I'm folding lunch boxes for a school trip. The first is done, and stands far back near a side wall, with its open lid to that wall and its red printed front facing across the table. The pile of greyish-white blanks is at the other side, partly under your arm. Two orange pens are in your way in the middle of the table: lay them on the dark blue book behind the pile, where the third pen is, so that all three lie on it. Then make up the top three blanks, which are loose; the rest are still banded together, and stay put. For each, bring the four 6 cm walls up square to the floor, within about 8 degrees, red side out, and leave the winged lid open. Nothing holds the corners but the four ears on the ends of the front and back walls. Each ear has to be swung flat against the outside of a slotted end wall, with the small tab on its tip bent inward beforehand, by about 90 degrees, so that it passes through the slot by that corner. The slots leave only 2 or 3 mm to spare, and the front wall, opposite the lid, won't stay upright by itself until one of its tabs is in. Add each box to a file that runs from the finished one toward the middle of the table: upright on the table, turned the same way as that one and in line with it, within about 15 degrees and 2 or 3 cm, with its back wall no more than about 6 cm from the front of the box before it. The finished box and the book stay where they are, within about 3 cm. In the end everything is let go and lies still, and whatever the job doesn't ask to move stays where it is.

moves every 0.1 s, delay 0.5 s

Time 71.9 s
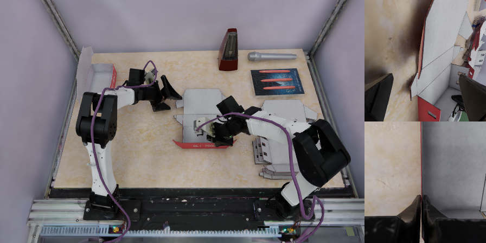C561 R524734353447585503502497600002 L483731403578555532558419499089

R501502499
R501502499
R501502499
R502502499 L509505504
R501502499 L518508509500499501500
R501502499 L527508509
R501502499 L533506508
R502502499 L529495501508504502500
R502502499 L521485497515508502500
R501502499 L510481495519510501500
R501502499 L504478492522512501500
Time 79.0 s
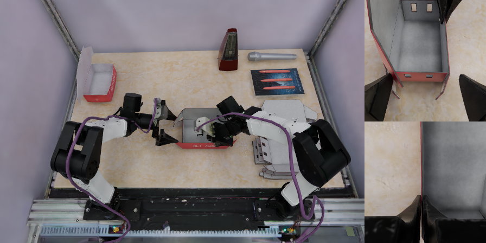C561 R523734353447585503502497600002 L487720364596527499499500400090

R502502501 L501501497
R502502501 L501501497
R501502501 L501501497
R501502501 L501501497
R501502501 L501501498
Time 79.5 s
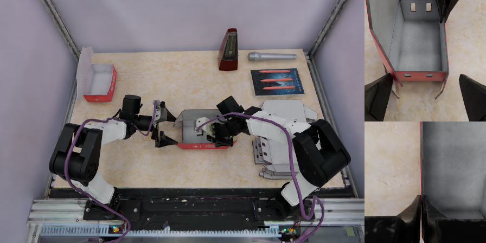C561 R523734352446584502502498600002 L487720363596527500499502400090

R502502501 L501501498
R502502501 L501500498
R502502501 L501501498
R502502501 L501501498
R501502501 L501501498
R501502501
R501502501
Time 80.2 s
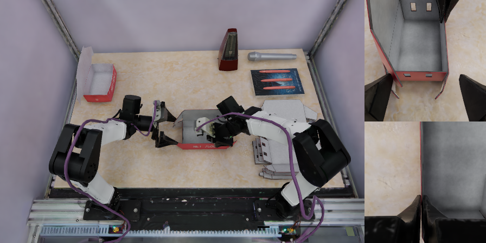C561 R523734352446584502502498600002 L487720363596528500500502400090

R502502502
R502502502 L491498510499500497500
R502502502 L481496522499499494500
R501502501 L478494526500499492500
R501502501 L467500524501494493500
R501502501 L459504521506489496500
R502502502 L461504519508488498500
R502502502 L470513514509491499500
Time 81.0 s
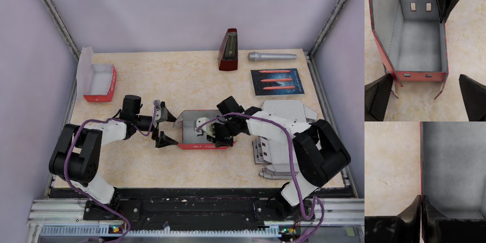C561 R523734352446584502502498600002 L487720362596527500499500400090

R502502502 L482513515512494500500
R501502501 L487516515513496500500
R501502501 L488518516512496501500
R501502501 L490516518511496501500
R502502502 L493511519512497501500
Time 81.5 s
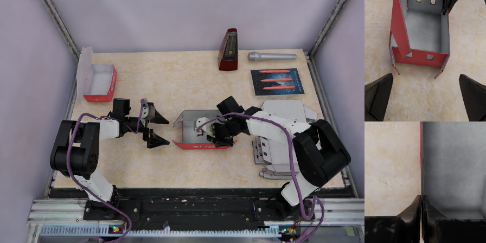C561 R523734352446584502502498600002 L477723363598522503506489401090

R502502502 L494507520512498501500
R502502502 L496507519511498501500
R501502501 L497507517510499501500
R501502501 L498507517510499501500
R501502501 L498506516509499501500
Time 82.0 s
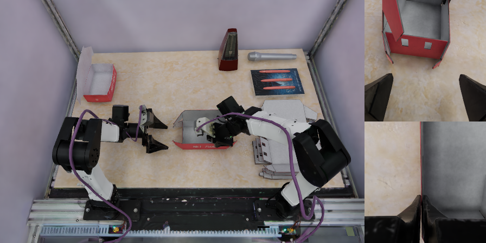C561 R523734352446584502502498600002 L476729361598521504506489401090

R501502501 L496503518510498500500
R501502502 L495501518510498500500
R502502502 L494500519510497500500
R502502502 L494500517509497501500
R501501502 L493500516508497501500
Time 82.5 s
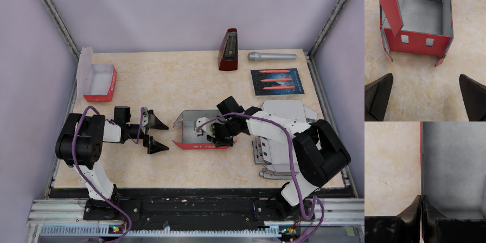C561 R523734352446584502502498600002 L477732362598521503506491401090

R501502501 L493501515507497501500
R501502501 L494501514507497501500
R501502501 L495500513506498501500
R502502501 L495498512505498501500
R502502502 L496498510504498501500
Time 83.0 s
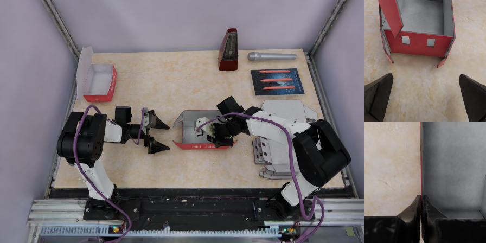C561 R523734352446584502502498600002 L477733363598521503505493400090

R502502502 L497499506
R501502501 L499501502
R501501501
R501502501
R502502502 L503501502499500501500
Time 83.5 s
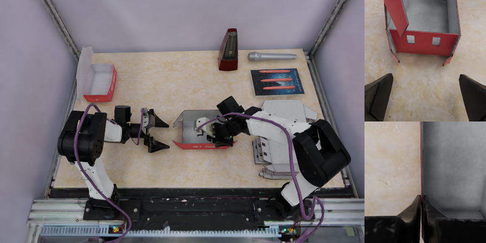C561 R523734352446584502502498600002 L477734364598520504505498400090

R502502502 L506501502499502500500
R501502501 L509501502498503500500
R501501501 L512502499498504500500
R501502501 L510502496497504500500
R501501502 L512501493497505500500
R501502501 L512501493497505500500
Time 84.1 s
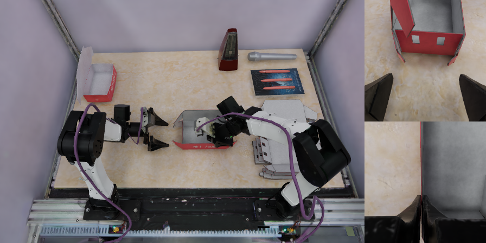C561 R523734352446584502502498600002 L476733366598521506506501400090

R501501501 L511502493498504500500
R501501502 L511502492498504500500
R501502502 L511502492498504500500
R501502502 L510502494498504500500
R501501501 L508501495498503500500
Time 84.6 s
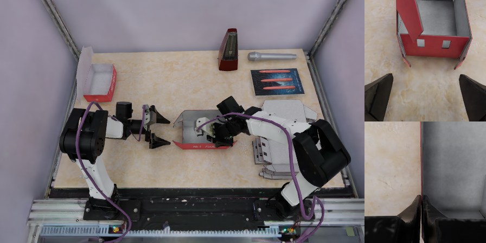C561 R523734352446584502502498600002 L478733368598521504504501400090

R501501501 L506501495498502500500
R501502501 L505501494
R502502501 L505502494498502500500
R502501502 L505502494
R502502502 L504501494
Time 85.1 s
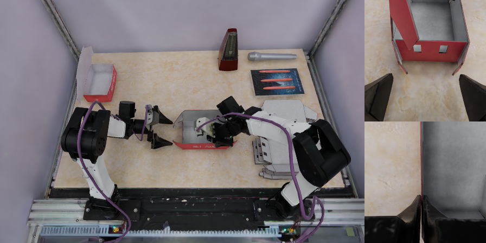C561 R523734352446584502502498600002 L481733368598521501501501400090

R501502501 L503501496
L501501497
R501501501 L500501498
R501502501 L500501498
R501501501 L500501498
R501501501
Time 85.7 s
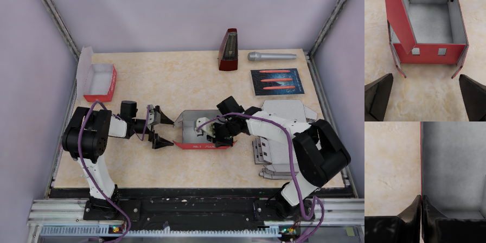C561 R523734352446584502502498600002 L482733367598521500499501400090

R502502502
R502501502
R502502502
R501502501
R501502501 L500501499500500500461
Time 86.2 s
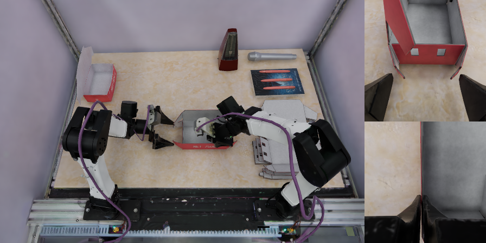C561 R523734352446584502502498600002 L482733367598521499499501400090

L499501499500500500461
R501502501 L499501499500500500472
R501501501
R501502501
R501501501
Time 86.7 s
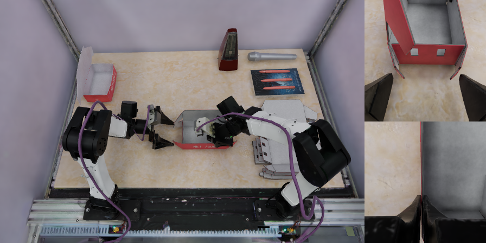C561 R523734352446584502502498600002 L482733367598521499499500400085

R501502501
R502502501
R502502502
R502501502
R501501501
hold
R501502501
R501502501
R501501501
R501502501
R502502502
R502502502
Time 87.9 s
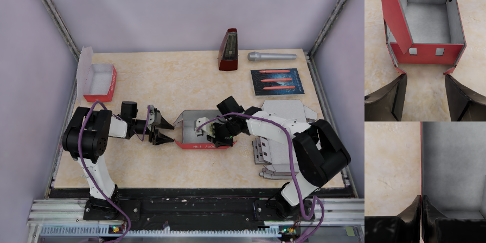C561 R523734352446584502502498600002 L482733367598521499499500400051

R501501501
R501502501
R501501501 L502499501
R502502502 L503498501
R501502501 L504497502
R501502501 L505497502
R501502501 L506497502
R502502502 L507498503
R502502502 L505498503
R501501501 L504498503
L503498503
L502498503
R501502501 L502499503
R502502501 L502499503
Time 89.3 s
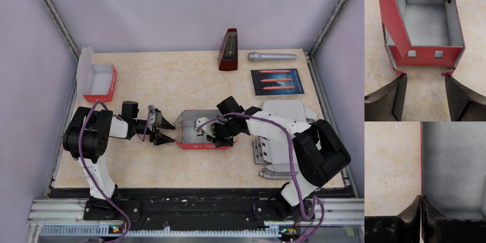C561 R523734352446584502502498600002 L483733366598520498498499400051

R501501501 L501499503
R502501502 L501499502
R501501501 L500499502
R502502501
R501501501
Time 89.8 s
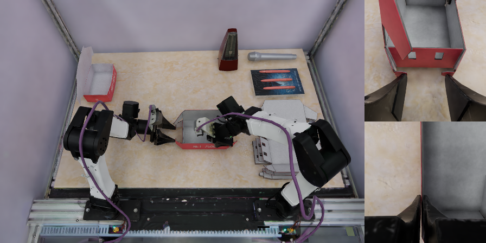C561 R523734352446584502502498600002 L484733366598520498498499400051

R502501502
R501501501
R501501501 L501500500
L502500500
R501501502 L502499500
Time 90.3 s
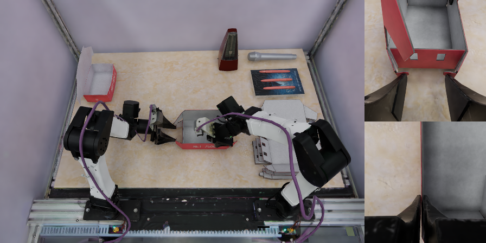C561 R523734352446584502502498600002 L484733367598521499499500400051

R501502501
R501501501
R501502501
R502502502
R502502502
R502501502
R501501501
R501502501
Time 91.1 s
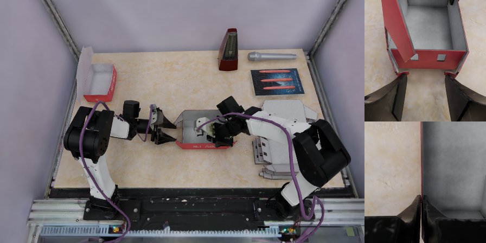C561 R523734352446584502502498600002 L484733367598521499499500400051

hold
R501501501
R501501501
R501501501
R501501501 L501500499
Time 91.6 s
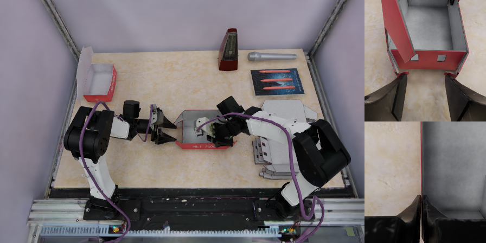C561 R523734352446584502502498600002 L484733367598521499499500400051

R502502501 L501500498
R502501502
R502502502
R501502501
hold
hold
R501501501
R501501501
R502502502
R502501502
R502502502
R501501501
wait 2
R501501501 L500500501500500500486
R501501501 L500500501500500500486
R501501501 L500500501500500500490
R501501501
R501501501
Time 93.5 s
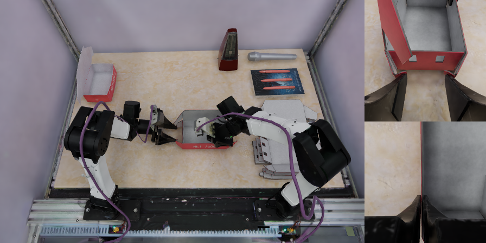C561 R523734352446584502502498600002 L485733366598521499499500400051

R501502501
R502502502 L497500501
R502502502 L494500501
R502501502 L491500502
R501501501 L490498502
L491496504
L494494505503501499500
R501501501 L498492505504501498500
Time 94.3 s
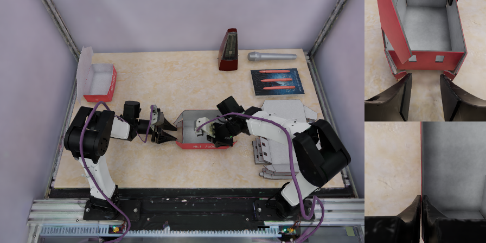C561 R523734352446584502502498600002 L485733366598521499499499400038

R501502501 L499491505504501498500
R501502501 L499491505504501498500
R502501502 L499491505504501498500
R502501502 L499491505504501498500
R501502501 L499492504503501498500
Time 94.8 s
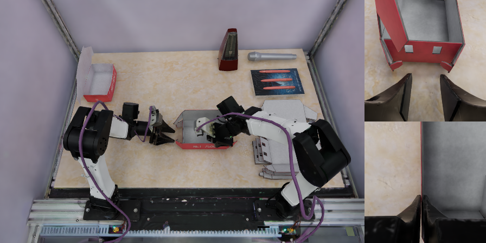C561 R523734352446584502502498600002 L482735365597523498499496400038

R501501501 L500495502
L500498500
R502501502
R501502501
R501501501
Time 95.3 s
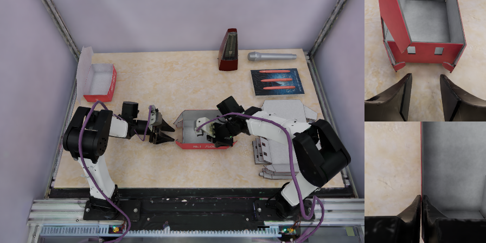C561 R523734352446584502502498600002 L482734366597522499499498400038

hold
R501501501
R501501501 L500501500500500500540
R501502501 L500501500500500500540
R502501502 L500501500500500500540
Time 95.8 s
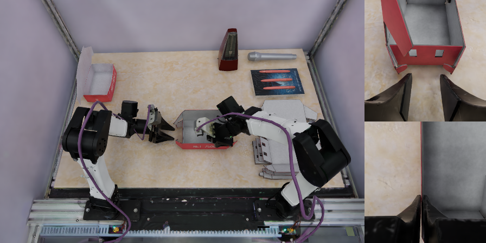C561 R523734352446584502502498600002 L482733366598521498498499400038

R502501502 L500501500500500500514
R501501501 L500501500500500500510
R501501501
R501502501
R502501502
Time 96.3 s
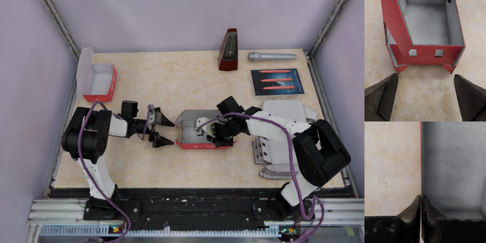C561 R523734352446584502502498600002 L482733366598521498498499400078

R501501501
R501501501 L501505501500498500500
R501501501 L502508501500496500500
R501501501 L502509500499496500500
R501501501 L503513497497497501500
R501501501 L505514498496498502500
R502502502 L507514497496500502500
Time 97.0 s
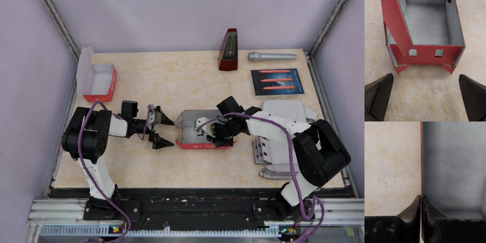C561 R523734352446584502502498600002 L482733366598521498498499400089

R502502502 L509513496495500502500
R502501502 L510512495495501502500
R501501501 L512510495496502502500
R501502501 L509509497497501503500
L507509499497500503500
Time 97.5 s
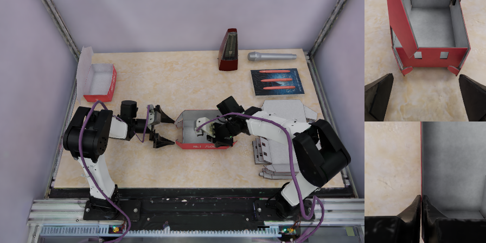C561 R523734352446584502502498600002 L483732368598519501500504400089

R501501501 L504509499497499503500
R501501501 L503510498496499503500
R501501501 L503510498496499503500
R502502501 L503510498496499503500
R502501502 L503509498497499502500
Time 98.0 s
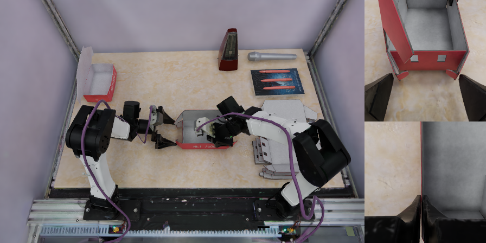C561 R523734352446584502502498600002 L485733367598519498497503400089

R502501502 L502507499497499502500
R501501501 L500504500
hold
hold
R501502501
R502501501
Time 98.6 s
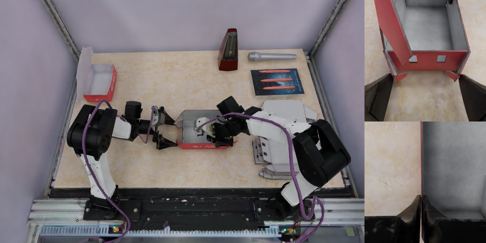C561 R523734352446584502502498600002 L486734367598520497497501400089

R502501502 L502499500500500500466
R502501502 L503500500500500500466
R501502501 L506499499501501500475
L509499499502502499500
L511498499502503499500
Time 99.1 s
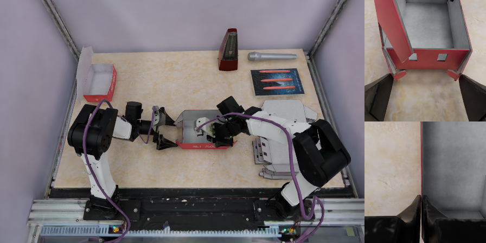C561 R523734352446584502502498600002 L486736367598521498498499400089

R501501501 L513498498502505499500
R501501501 L511497499502504499500
R501501501 L511496500502504498500
R502501502 L511497499502504498500
R502501502 L509497499502504498500
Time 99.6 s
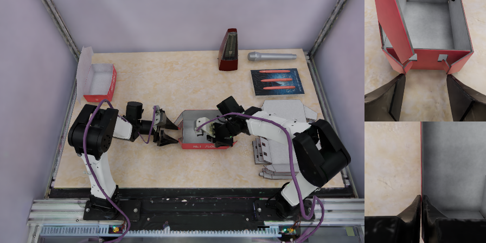C561 R523734352446584502502498600002 L486736367598522498499498400056

R502501502 L508496499503504498500
R501501501 L505496499503503498500
L504496499503503499500
L504496499503503499500
R501501501 L504496499503503498500
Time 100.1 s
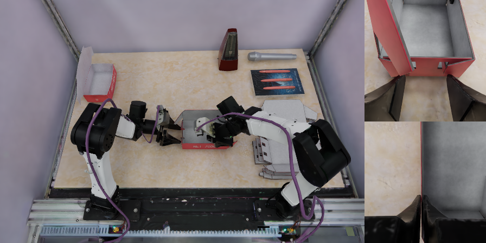C561 R523734352446584502502498600002 L489736367597522495496497400056

R501502501 L504496499503502498500
R501501501 L504496499503502498500
R502501501 L503496499503502498500
R502501502 L503497499503502498500
R501501502 L503497498502502499500
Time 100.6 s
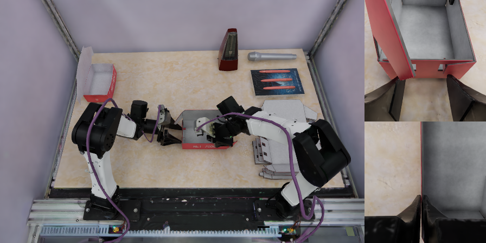C561 R523734352446584502502498600002 L490736367597522495495497400056

R501501501 L502497498
R501501501 L502497498
R501501501 L501497498
R501501501 L501498498
R501501502 L501498498
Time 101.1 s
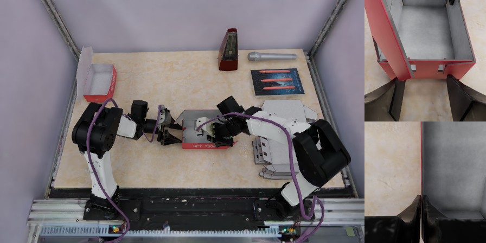C561 R524734352446584503502498600002 L490736367597522495495498400056

R501501501 L501498498
R501502501 L501498498
R501501501 L501498498
R501501502 L501498498
R501501501 L501498498
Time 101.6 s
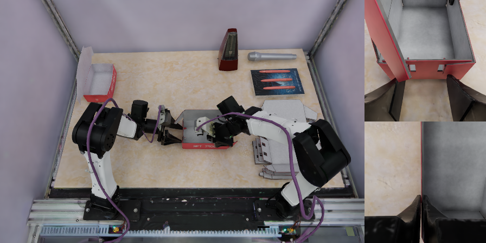C561 R524734352446584503503499600002 L491736367597522494494499400056

R501501501 L501498498
R501501501501499499524 L488493498
R501501501501499499524 L476487498
R502493503502499499520 L472483487
R496474515508499504500 L469485479499496502500
R495454521511499507500 L473489476498494503500
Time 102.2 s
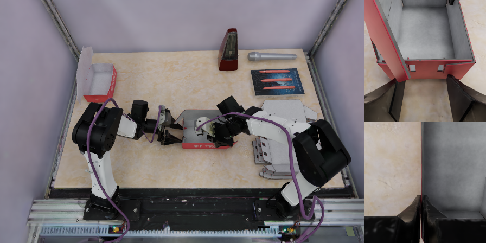C561 R524734352446584503503499600002 L491736367597522494494500400056

R498440523512498508500 L478496473495494504500
R499427526513498509500 L483498479494493505500
R496438524513497509500 L484504488494493505500
R504448518512500513500 L488498492494492507500
R513457513511502516500 L492492495494492508500
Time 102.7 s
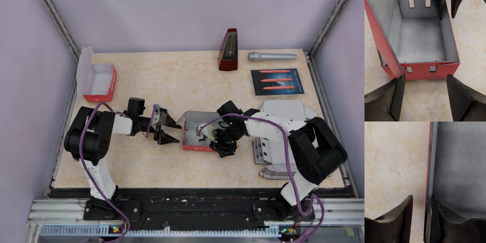C561 R529738345454588493503510599025 L488728362598517488487504401056

R522463514512506523500 L497492496494492514500
R523466514514507528500 L502496498494491520500
R522471513516506530500 L506508504494489527500
R518471517518506531500 L506517508494487532500
R516470520520505531500 L503525510494485535500
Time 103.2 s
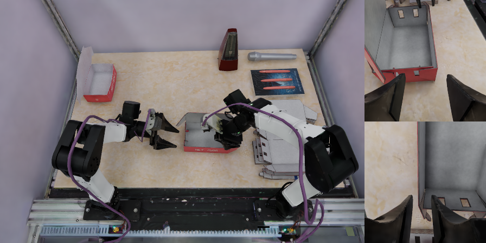C561 R533725349452588497507507600025 L486720355598516487486506401056

R513469522521503529500 L499527512495484535500
R507469521522501525500 L493526514497484531500
R498470520521497518500 L491527516498484531500
R492472518520495512500 L491527516498484530500
R490472519520494508500 L491526517498485529500
